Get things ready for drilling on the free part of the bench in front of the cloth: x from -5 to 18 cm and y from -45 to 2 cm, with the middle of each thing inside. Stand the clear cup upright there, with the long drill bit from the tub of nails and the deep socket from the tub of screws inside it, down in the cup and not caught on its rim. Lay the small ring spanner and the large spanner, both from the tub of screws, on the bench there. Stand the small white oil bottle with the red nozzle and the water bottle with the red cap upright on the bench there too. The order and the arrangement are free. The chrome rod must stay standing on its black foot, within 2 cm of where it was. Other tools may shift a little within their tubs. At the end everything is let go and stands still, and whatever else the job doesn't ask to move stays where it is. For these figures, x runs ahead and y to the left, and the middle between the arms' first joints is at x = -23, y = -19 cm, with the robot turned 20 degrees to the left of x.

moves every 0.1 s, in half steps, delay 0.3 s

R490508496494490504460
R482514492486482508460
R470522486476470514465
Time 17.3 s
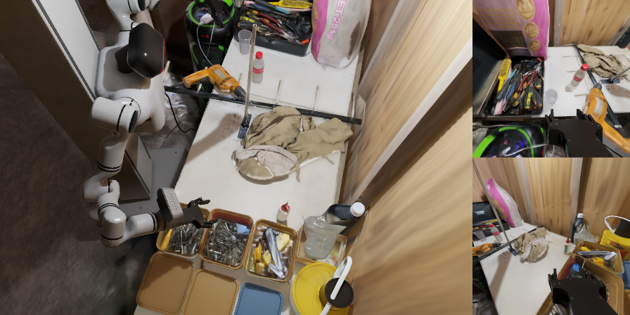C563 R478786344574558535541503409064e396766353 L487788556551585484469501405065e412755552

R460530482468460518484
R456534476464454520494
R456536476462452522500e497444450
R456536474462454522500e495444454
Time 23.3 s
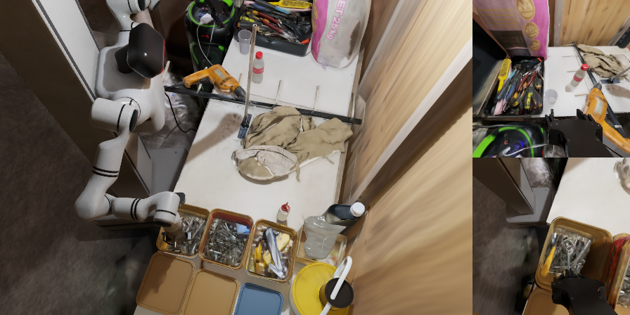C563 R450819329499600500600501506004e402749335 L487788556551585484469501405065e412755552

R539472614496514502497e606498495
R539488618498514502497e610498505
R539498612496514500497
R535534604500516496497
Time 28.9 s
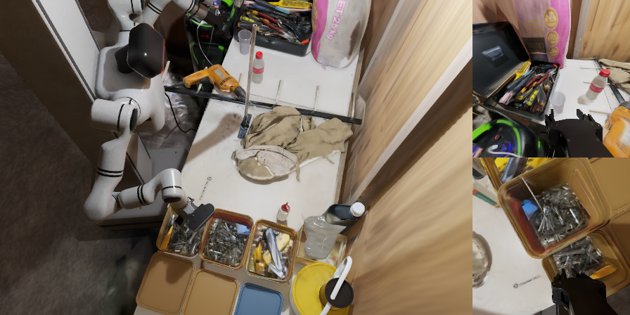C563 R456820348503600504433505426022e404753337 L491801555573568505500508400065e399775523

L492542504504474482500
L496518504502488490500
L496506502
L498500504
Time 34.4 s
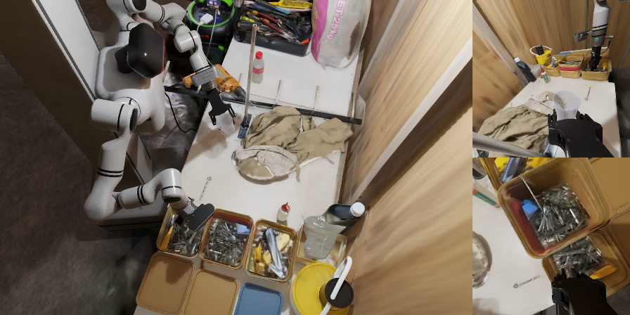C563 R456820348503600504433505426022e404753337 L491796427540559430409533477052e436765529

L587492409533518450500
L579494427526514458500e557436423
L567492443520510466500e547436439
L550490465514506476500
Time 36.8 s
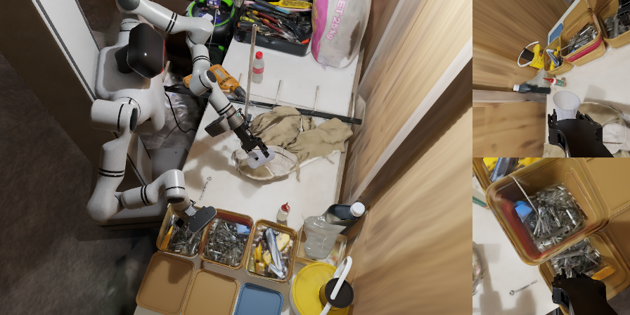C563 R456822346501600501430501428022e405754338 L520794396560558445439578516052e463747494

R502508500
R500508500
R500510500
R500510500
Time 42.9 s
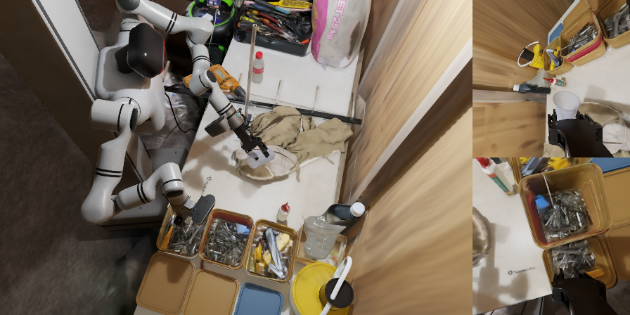C563 R454816346500600500448500415042e405745332 L520794396560558445439578516052e463747494

R510506506504560500500
R510506508504560500500
R512504512504558500500
R510506514504560502500
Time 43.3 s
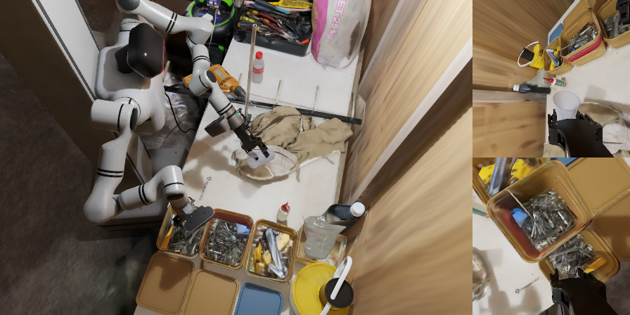C563 R455817346500600502420501440056e406749334 L520794396560558445439578516052e463747494

R512506516504560502500
R512504516504560500500e506508506
R512504514504560500500e502504504
R510504510502550500500
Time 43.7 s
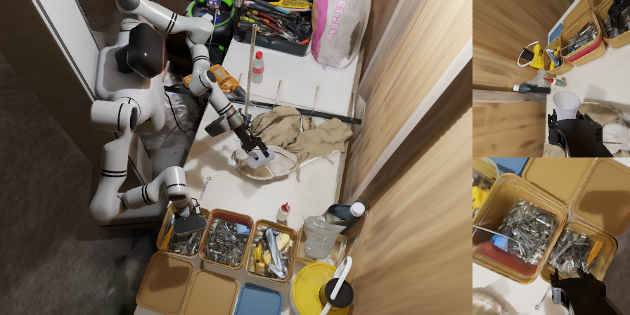C563 R457818348500600504402501482056e408753337 L520794396560558445439578516052e463747494

R508504510502544500500
R508502508502530500500
R506502506502518500500e498494494
R504502502500510500500e496488492
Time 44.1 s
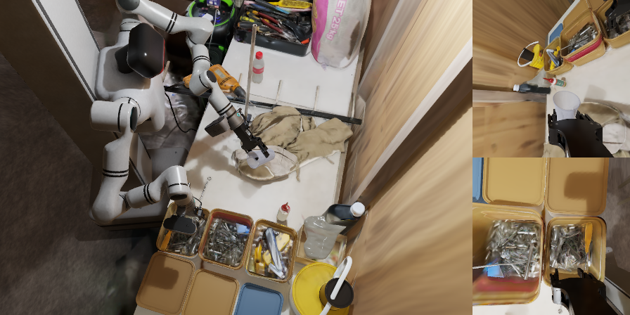C563 R458819351502600506403500524056e409755338 L520794396560558445439578516052e463747494

hold
hold
hold
hold
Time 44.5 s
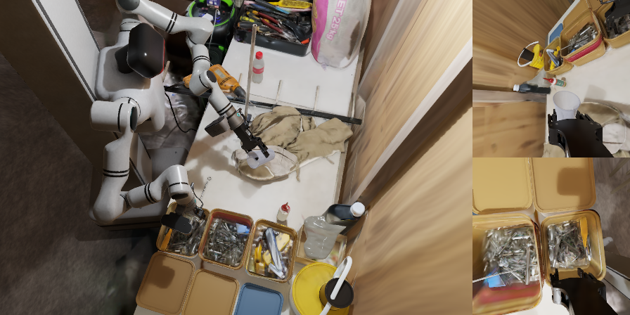C563 R459819352502600506407500536056e409755338 L520794396560558445439578516052e463747494

R498502500
R498506500502500498500
R498510502
R498510502
R498506502e494492494
R498506502e492492494
R498508500502500500500
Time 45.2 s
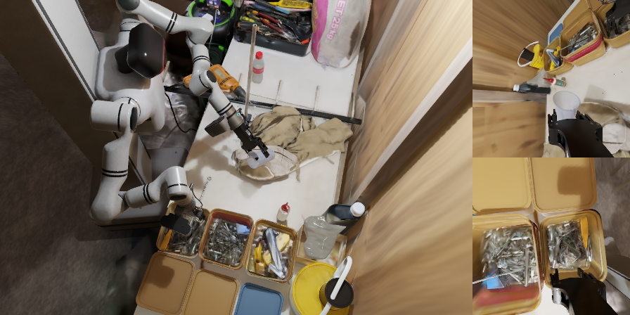C563 R459820352503600507407501536056e408755338 L520794396560558445439578516052e463747494

R498510502
R496510502
R498506502
R498506502502500500500
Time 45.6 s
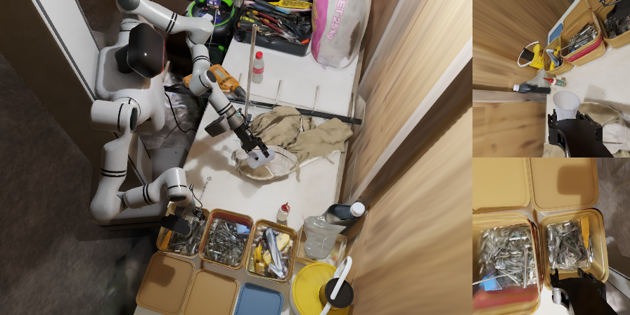C563 R459821352503600507407500536056e407755338 L520794396560558445439578516052e463747494

R498510504
R498510504
R498510502502500500500
R498506500
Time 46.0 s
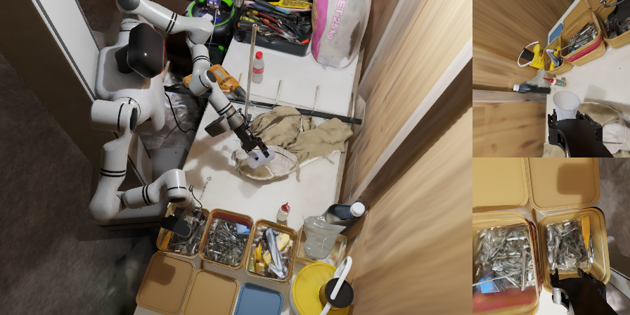C563 R459823352503600508407500536056e406755338 L520794396560558445439578516052e463747494

R498508502
R500510502
R500510502
R500510502
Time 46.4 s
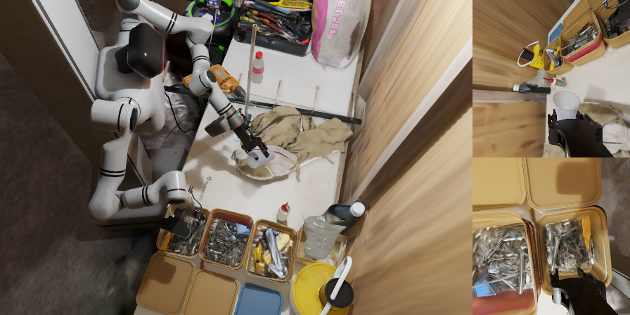C563 R458825352503600509407500536056e405756339 L520794396560558445439578516052e463747494

R500506502
R500506502
R500510502
R500510502
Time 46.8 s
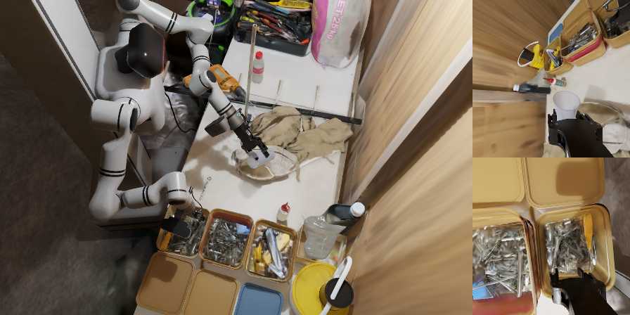C563 R458826352503600509407500536056e405756340 L520794396560558445439578516052e463747494

R500508502
R500508502
R498508502
R498510502
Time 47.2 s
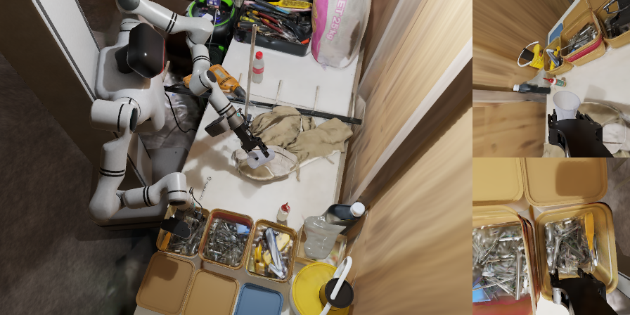C563 R458828352503600509407500536056e405757340 L520794396560558445439578516052e463747494

R500500500
hold
hold
R500498500
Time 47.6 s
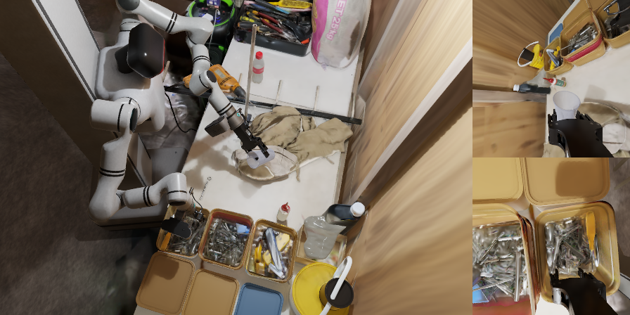C563 R458829352504600509406500535056e405757340 L520794396560558445439578516052e463747494

R500496500
R500496500
hold
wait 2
R500498502500500500492
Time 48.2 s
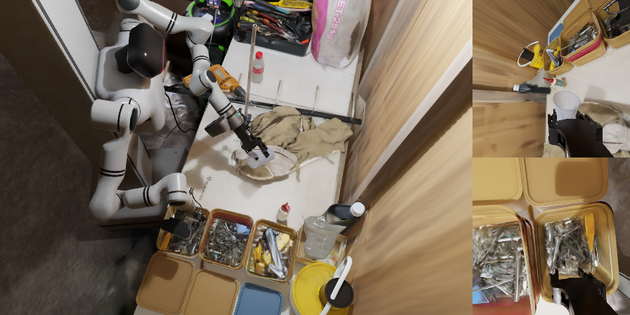C563 R458828352503600509407500536056e405757340 L520794396560558445439578516052e463747494

R500498502500500500492
R500500500500498500484
R500500500500498500484
R500500500500500500484
R500500500500500500484
R500500500500500500484
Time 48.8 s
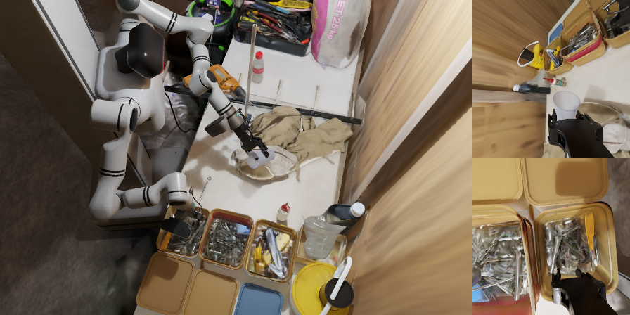C563 R458828353503600509406500535042e405757340 L520794396560558445439578516052e463747494

R500500500500500500484
R500500500500500500486
R500500500500500500489
R500500500500500500492
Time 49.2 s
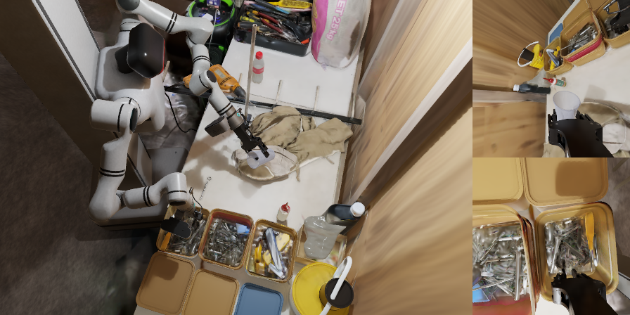C563 R458828353503600509407500535019e405757340 L520794396560558445439578516052e463747494

R500500500500500500495
hold
hold
hold
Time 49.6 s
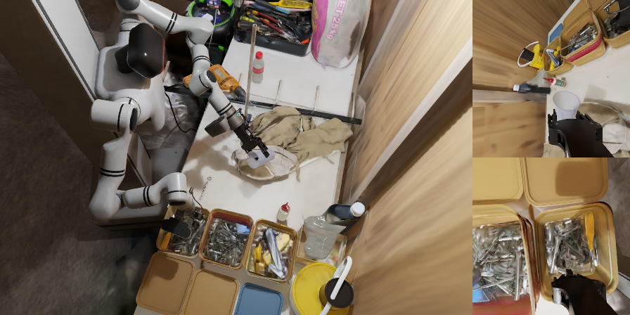C563 R458828353503600509407500535000e405757340 L520794396560558445439578516052e463747494

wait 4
R500494500496494500540
R500488502494490502540
R500490504492488502540
R500492506492488502526
R498496506496494502514
R500498500498498500506
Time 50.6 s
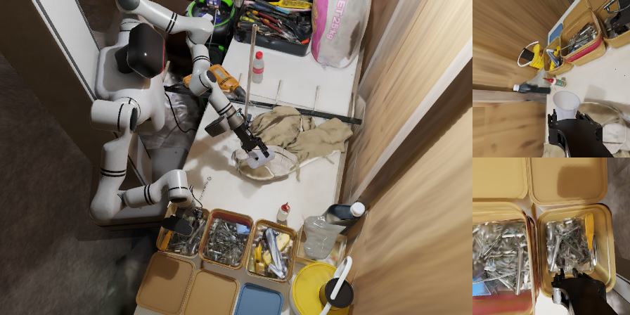C563 R458827353502600507405500531035e406757340 L520794396560558445439578516052e463747494

hold
hold
hold
hold
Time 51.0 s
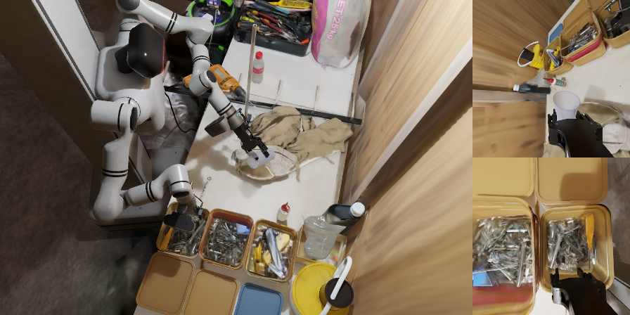C563 R458826354502600504404500528055e408756339 L520794396560558445439578516052e463747494

hold
R498506500
R500508500
R502510502
R502508502
R502508502
R502508502
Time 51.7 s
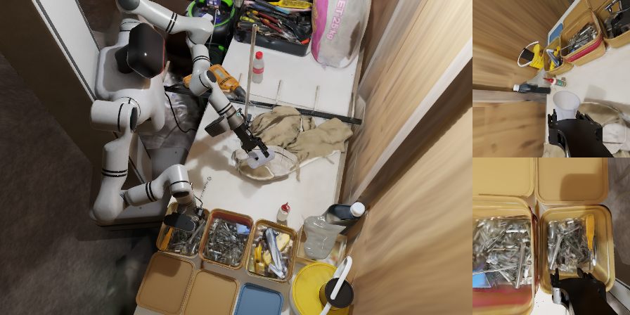C563 R458826354501600504404500527055e408757339 L520794396560558445439578516052e463747494

R500508502
R500508502
R500508502
R500508502
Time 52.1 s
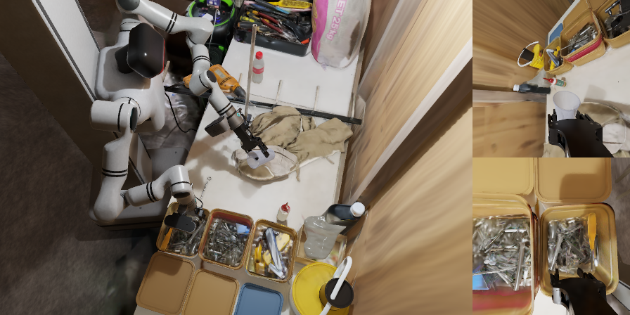C563 R458828354502600504404500527055e407757340 L520794396560558445439578516052e463747494

R500500500
hold
R500498500
hold
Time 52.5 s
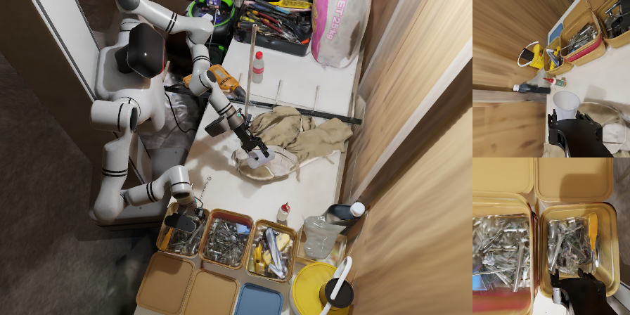C563 R458829354502600503404501527055e407757340 L520794396560558445439578516052e463747494

hold
hold
hold
R500502498500512502500
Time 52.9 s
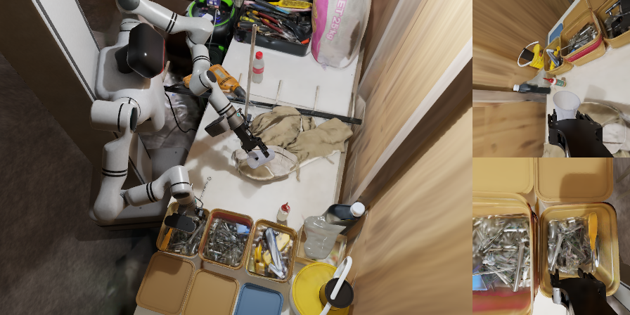C563 R458828354502600504404501527055e407757340 L520794396560558445439578516052e463747494

R500504496498526504500
R502502498498518502500
hold
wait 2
R500502500500500502494
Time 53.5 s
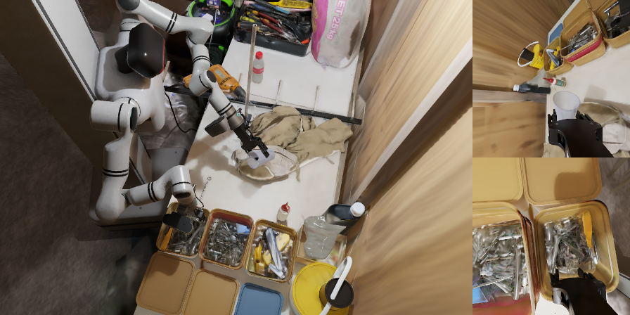C563 R459829353501600503407500538055e408758341 L520794396560558445439578516052e463747494

R500502500500500502494
R498502500500500500488
R496502500500500500488
R496502502500500502488
R496502502502500502488
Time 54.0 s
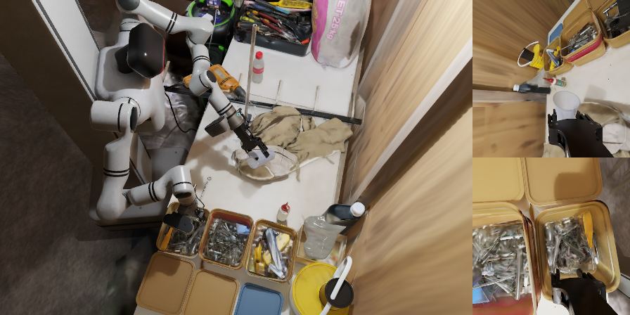C563 R459829353501600503407500538049e409758341 L520794396560558445439578516052e463747494

R498502502502500500488
R498502502500500500488
R500502500500500500488
R502502500500500500488
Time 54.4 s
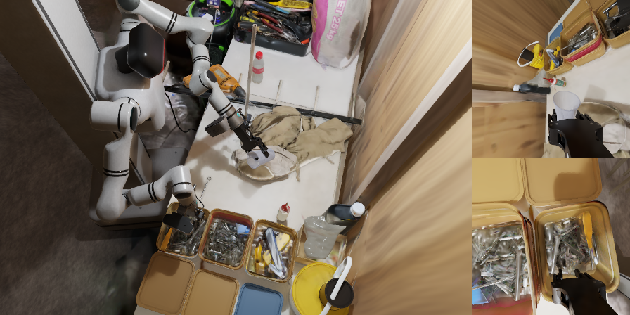C563 R459829353500600503407499538036e409758341 L520794396560558445439578516052e463747494

R502502500500500500488
R502502500500500500488
R502502500500500500488
R504502500500500498488
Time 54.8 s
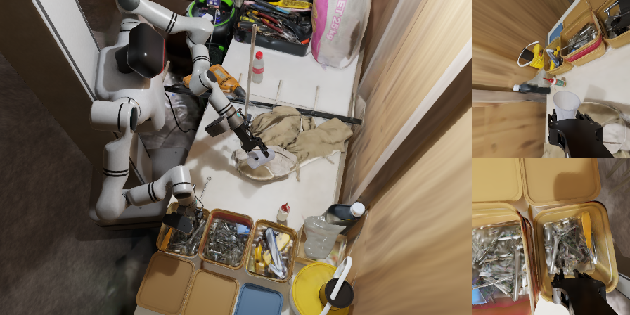C563 R458828353500600503407499538031e408758341 L520794396560558445439578516052e463747494

R504502498500500498488
R504500498500500498488
R506500498498502498489
R508500498498502498490
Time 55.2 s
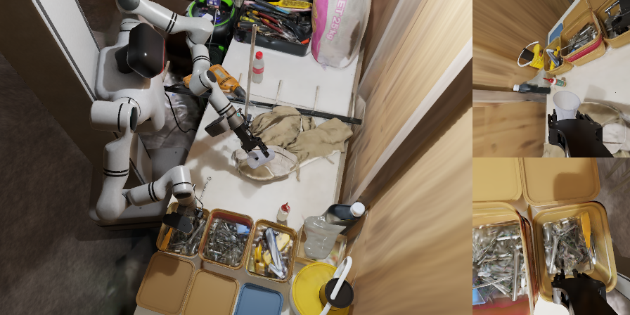C563 R458828353499600504407498537024e409758341 L520794396560558445439578516052e463747494

R510500496498500496492
R512498496498500496494
R506498500500498498495
hold
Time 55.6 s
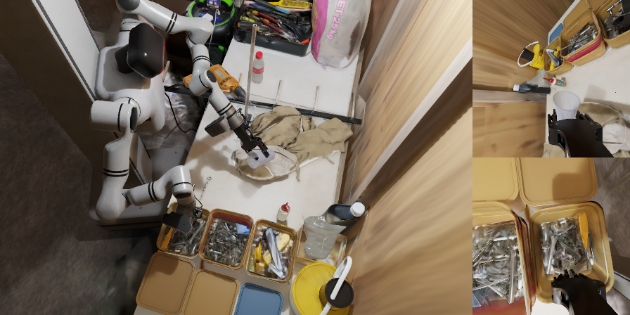C563 R457829353499600503408497538008e408758341 L520794396560558445439578516052e463747494

hold
hold
hold
hold
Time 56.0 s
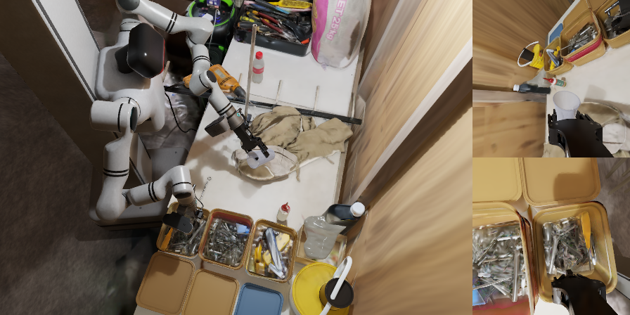C563 R458829353500600503407499538000e409758341 L520794396560558445439578516052e463747494

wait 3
R504500500
R508500500500496500500
R510500498
R508500498500496498500
R506502500500496498500
R506502500500496500500
R504504500
